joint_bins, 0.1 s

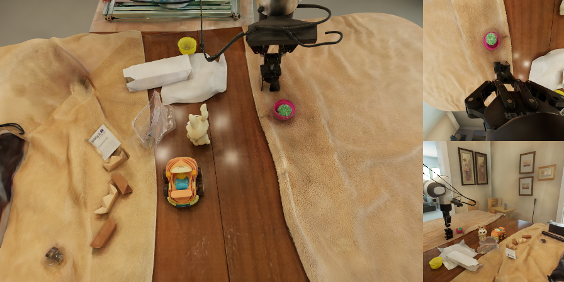R joints 49 7 -14 -136 15 145 -153, 419 305 120, -2 13 -99, -7 -99 -13, 32. Camera 950 151 685, -45 -1 -89, 0 100 -1

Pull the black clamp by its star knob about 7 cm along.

128 128 128 128 128 128 127 0
